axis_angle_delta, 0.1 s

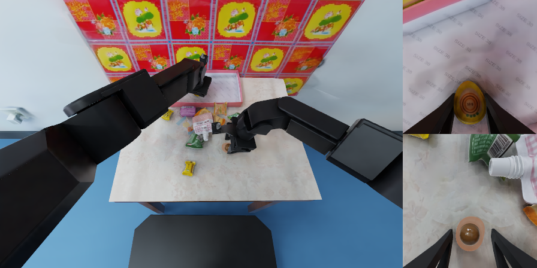R 485 -78 19, -2 34 -94, 100 8 0, 49. L 718 31 17, 33 -11 -94, -33 -94 -1, 37. Base. Camera 221 23 557, 49 -1 -87, 1 -100 2

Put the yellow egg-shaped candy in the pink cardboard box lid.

right position: 0.0 0.0 0.0; rotation: -0.82 -0.03 -0.57 0.1; gripper: 5.0
left position: 0.0 0.1 -0.1; gripper: 0.0
base: 0.0 0.0 0.0
